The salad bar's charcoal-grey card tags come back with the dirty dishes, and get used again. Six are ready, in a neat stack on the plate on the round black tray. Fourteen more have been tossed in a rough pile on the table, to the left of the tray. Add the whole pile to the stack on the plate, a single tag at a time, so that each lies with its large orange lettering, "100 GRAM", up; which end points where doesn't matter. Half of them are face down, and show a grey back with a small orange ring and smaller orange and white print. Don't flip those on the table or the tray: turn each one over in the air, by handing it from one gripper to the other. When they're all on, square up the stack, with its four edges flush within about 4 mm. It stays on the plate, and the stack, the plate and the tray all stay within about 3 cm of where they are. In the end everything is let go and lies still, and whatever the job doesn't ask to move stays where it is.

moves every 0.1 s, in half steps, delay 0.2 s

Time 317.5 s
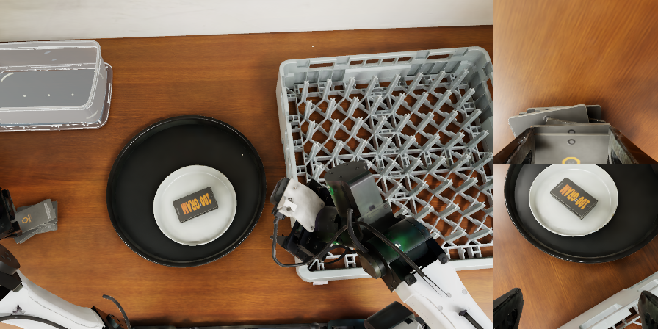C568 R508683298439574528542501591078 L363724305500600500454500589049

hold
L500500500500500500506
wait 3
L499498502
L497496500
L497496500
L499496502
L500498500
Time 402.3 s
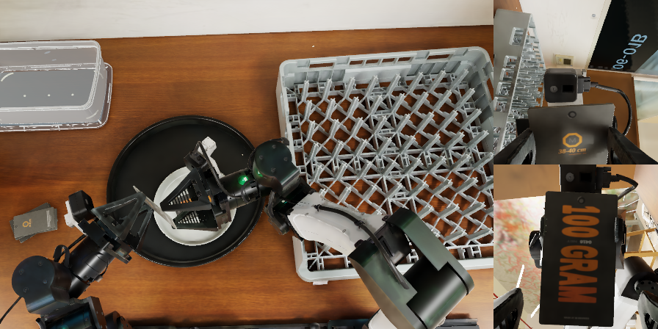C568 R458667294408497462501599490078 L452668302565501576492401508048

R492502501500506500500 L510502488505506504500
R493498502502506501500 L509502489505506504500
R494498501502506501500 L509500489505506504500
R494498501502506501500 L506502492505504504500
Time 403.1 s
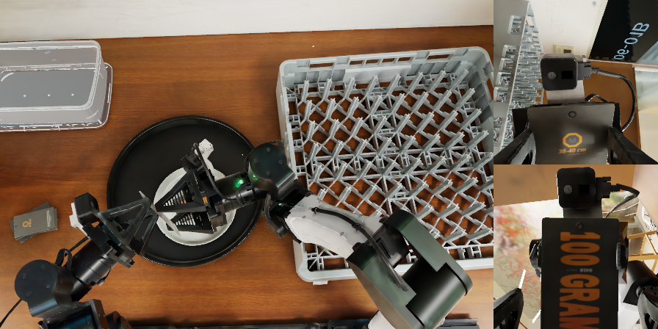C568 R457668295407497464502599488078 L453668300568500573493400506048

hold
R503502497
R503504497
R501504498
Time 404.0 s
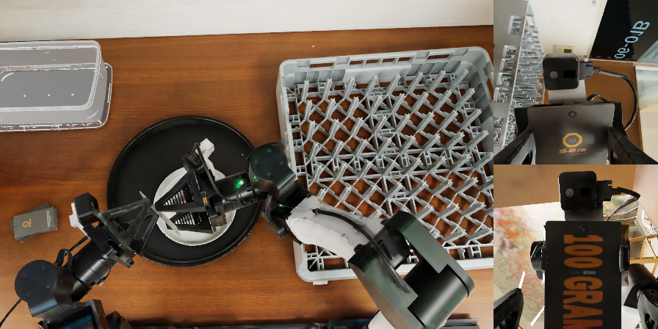C568 R457668295406497466501599489078 L453668300568500573494400506048

R500502500500500500484
hold
hold
hold
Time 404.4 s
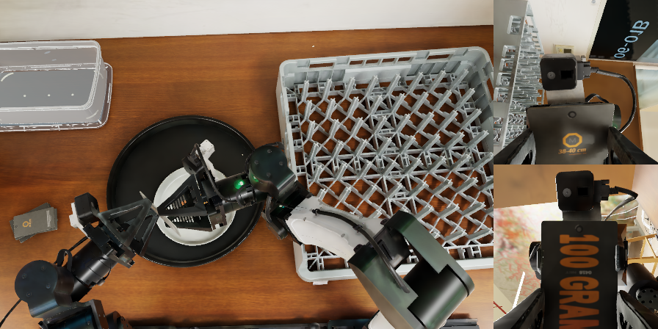C568 R457668294406497466501599489048 L453668300568500573494400505048

R500498500502500501507 L500500500498500499512
L500500500498500499512
L498500499503498500507
L495500496504496501500
R505502507500502500500 L485496496509488505500
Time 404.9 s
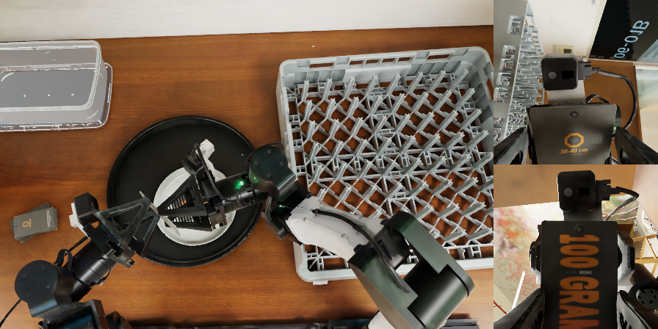C568 R457668294406497466501599489048 L453668300568500573494400505060

R510502516500504500500 L477492497512482507500
R505508529510510500500 L447490524502466504500
R496516540518514499500 L424488549489454501500
R483524559535520498500 L399486568477444500500
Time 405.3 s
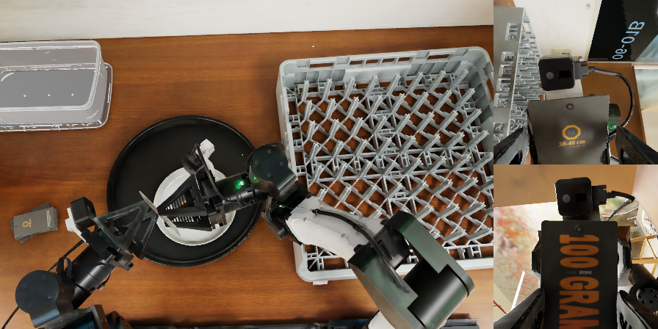C568 R457668295406497466501600490048 L451668299564498577497400501060

R472522575551524500500 L384472573478438505500
R466522586568524498500 L374480570474438513500
R467534589575524496500 L369492567470440515500
R471542587582518491500 L365504558465444518500
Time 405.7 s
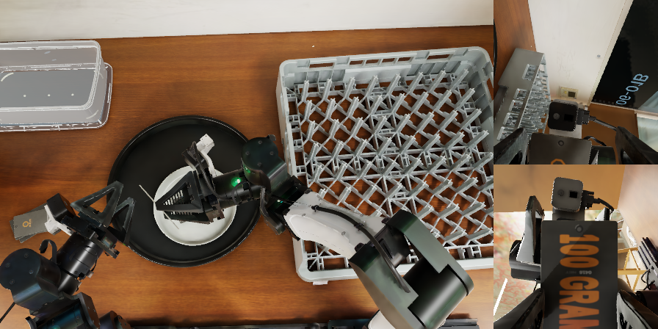C568 R454673301404507473506600505048 L436670309541514590489403520060

R473546584584514488500 L365512550461448520500
R478548578587508485500 L365522540458452523500
R482550573588502481500 L364528532457456524500
R488552565587494475500 L366538520451462525500
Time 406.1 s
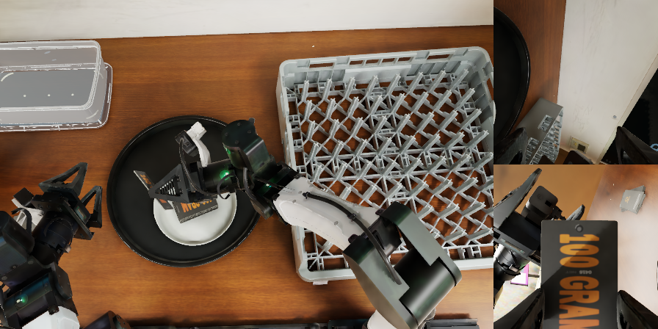C568 R450681310404523484515591538048 L418676317517540590484411543060

R491554559588488474500 L368542511449466525500
R496552553587480472500 L372546502447470524500
R502554548584474470500 L376550495446474526500
R507554539579466469500 L380552486443480523500
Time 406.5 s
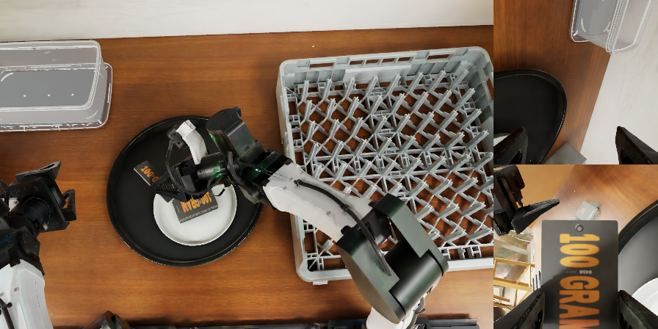C568 R450689317410543492526567569048 L401688319501569573479429567060

R509554533575460468500 L384558478441484522500
R513552526570454467500 L386560469440490521500
R515550520566450466500 L388562464438492519500
R517548514562444468500 L392560462442496518500
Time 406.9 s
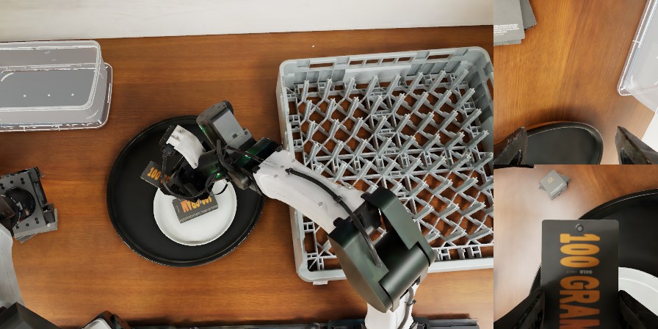C568 R453698320422562493521536591048 L387701315494589545476455586060

R520546511558440467500 L396558463446498516500
R525546504549436468500 L409552473457500509500
R527546501545434470500 L420550482467500506500
R523542500537438473500 L445546489477498502500
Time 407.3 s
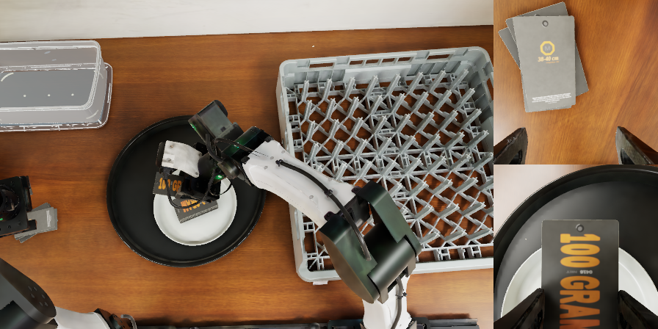C568 R458705319439579491498510599048 L375713309493599515476484596060

R520540498530442475500 L465544490481498498500
R513544497518454481500 L479536491487498497500
R508550496508466483500 L479530494488498498500
R505552497500478487500 L493524497493498497500
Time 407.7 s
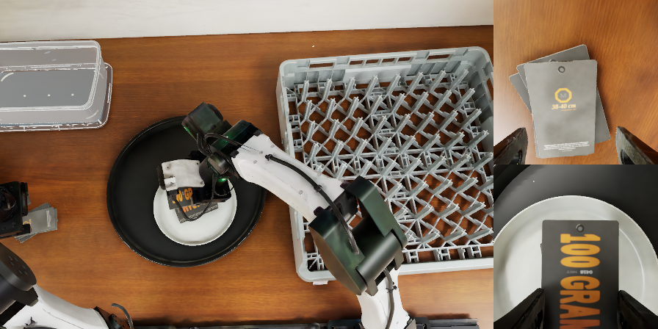C568 R463710317454588487469498595048 L371722308496600504477495597060

R503548497495488491500 L503524503495496493500
R500536497495494493500 L501516506498496496500
R498526499494498495500 L499514504
R496518499494500498500 L497510503
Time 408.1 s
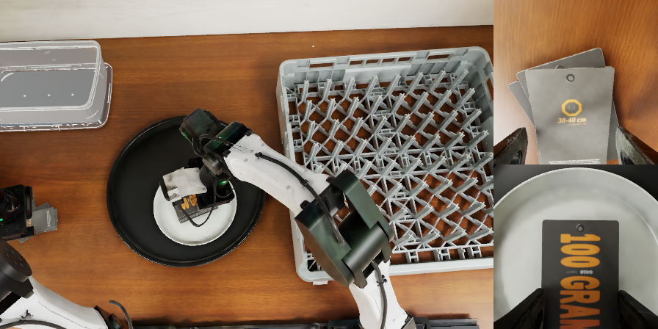C568 R464717317460590484461499592048 L371726307499600501477499597060

R496516499 L499508502
R496512499 L499508502
R496512499 L499508502
R496512499 L497506503
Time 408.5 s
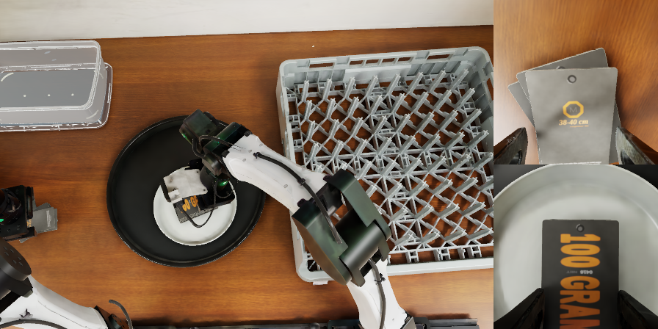C568 R464718317461591484461499592048 L372726307499600501477499597060

R496512499 L497502503
R496510499 L496500505
R497504497 L496500505
R497498497 L495500503
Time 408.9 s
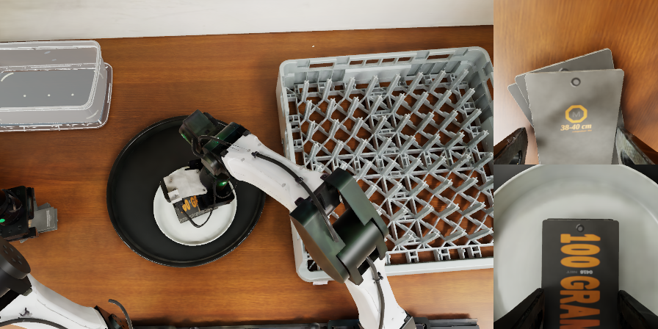C568 R464719317462591483461501592048 L372727307500600500475500597060

R497496497
hold
hold
hold
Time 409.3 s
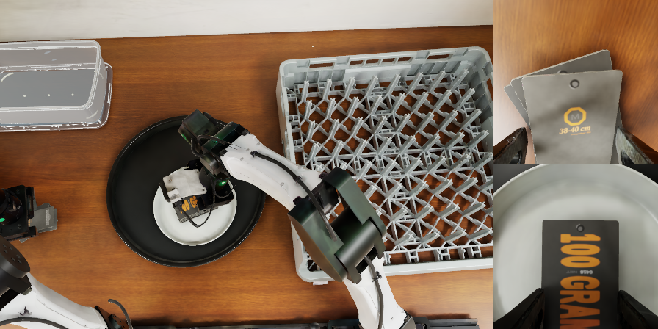C568 R464719317461590482460501592048 L372727307500600500475500597060

hold
R500502500500500500519 L500500500498502499486
R500502500500500500519 L500500500498502499486
R502502501500500500510 L501500498498502499493
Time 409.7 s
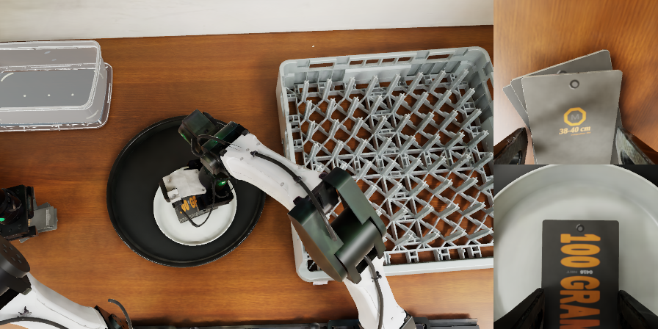C568 R464719317461590482460501592056 L371727308500600501475499597054

hold
hold
hold
hold
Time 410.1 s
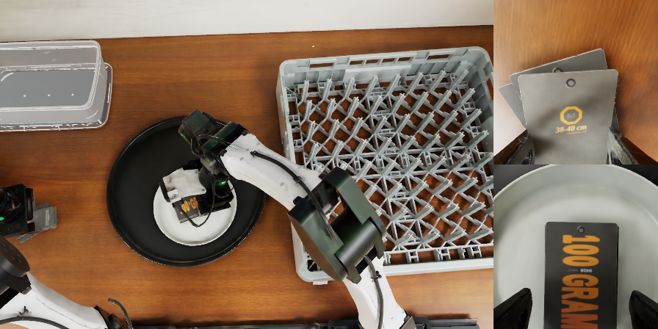C568 R464719317461590482460501592066 L371727308500600501475499597048

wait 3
R500492500502500501512 L500492500502500501500
R500482500503500503512 L500484500503500505500
R499454502507504508506 L500458500510500510500
R496428505510506513500 L498432499516500515500
R483414515503526525500 L509402505528498520500
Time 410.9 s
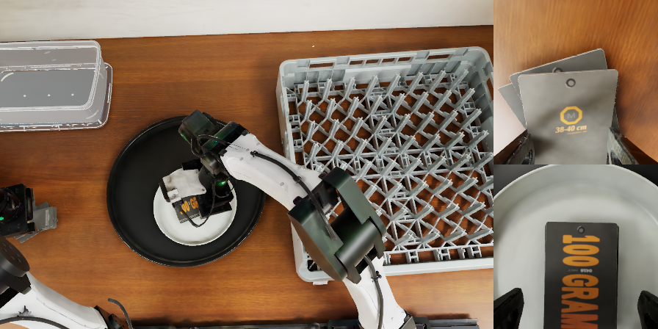C568 R464719317461590482460501592078 L371727308500600501475499597048

R471412523495544535500 L520384514538498523500
R470426522479558539500 L538392526547498518500
R480440522463564539500 L554404536552498511500
R486442520450566539500 L570420541554500503500
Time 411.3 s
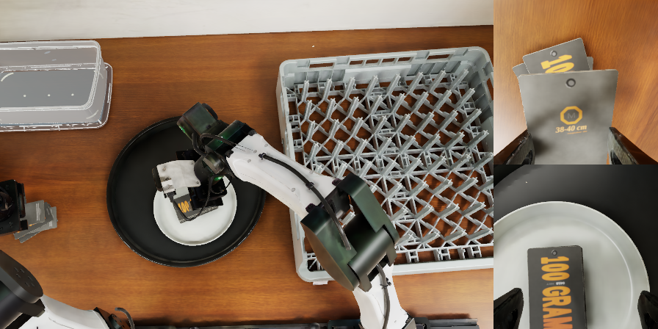C568 R457709321444582491475493597078 L372711309487598517477480595048

R487436516443564542500 L577426539557502497500
R490426510438558545500 L584428537558506492500
R492422507432554546500 L589430533559508491500
R500422500428546545500 L594432530557512487500
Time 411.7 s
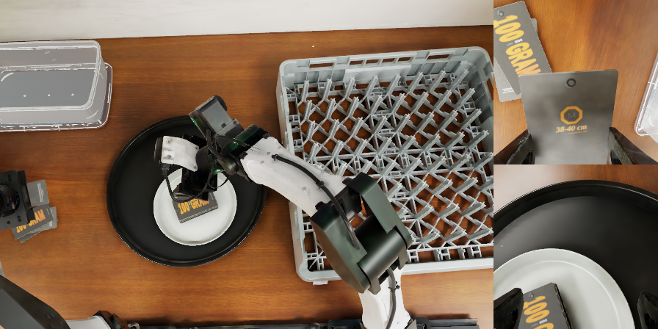C568 R452703327425566497506512599078 L381699316484588544480453586048

R505422494424540544500 L599434524557514484500
R513422487420532541500 L603436519553518482500
R517422483419526540500 L606438511552522480500
R523422475417518536500 L609440506550526479500
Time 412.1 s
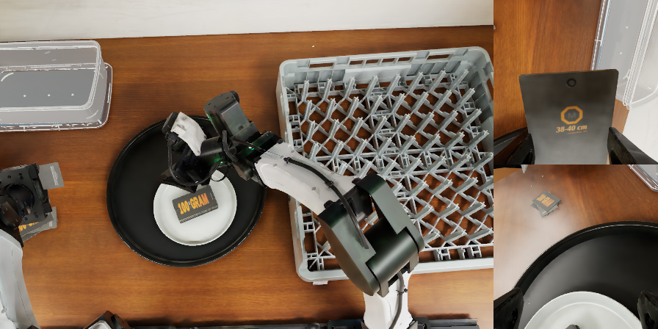C568 R450694329410543497519545587078 L393688321489571570485430569048

R528426469417510533500 L612444498550528479500
R536430462418504529500 L614448489548532479500
R540434457419498524500 L616452481544536477500
R543438450419492517500 L618456472542540477500
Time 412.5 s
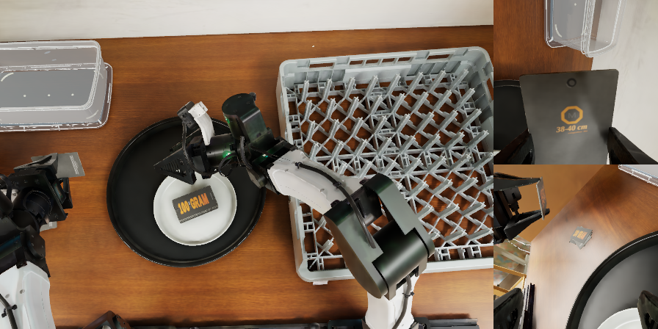C568 R452684327403521492512576564078 L408678323503549587489413549048

R544440446421488516500 L620462466539542477500
R546444437424484511500 L619468457536546480500
R550452432422482504500 L615474449534548481500
R548458425426478497500 L615482441529550483500
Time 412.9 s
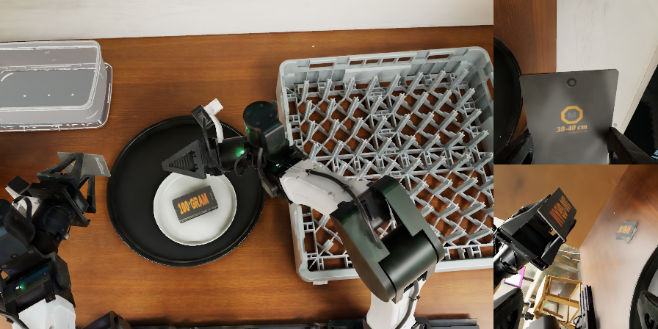C568 R457677320402505482498594535078 L424671320522526594491405529048

R546462424428476493500 L614488435528552484500
R530464419438478491500 L609498429524554486500
R514470416443480488500 L602504425522554489500
R491472426461490491500 L585510430515548491500
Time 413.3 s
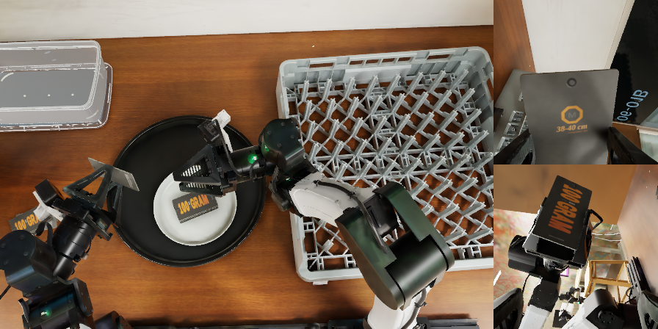C568 R462672309405497469496600503078 L440666311545506589493401511048

R471472431480494496500 L572514437509542495500
R472474449492502501500 L552514452507532495500
R476476466497508500500 L540512463505524497500
R487480482499510502500 L527512473501516496500
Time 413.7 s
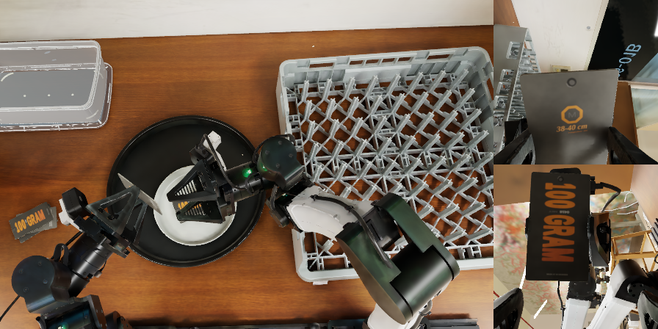C568 R459670297408496461501599487078 L450666303562498578493400503048

R492480488503510505500 L519510479501510498500
R497482495505510507500 L514508486501508498500
R499484494505510504500 L512508489501506498500
R501484496505510504500 L509510489
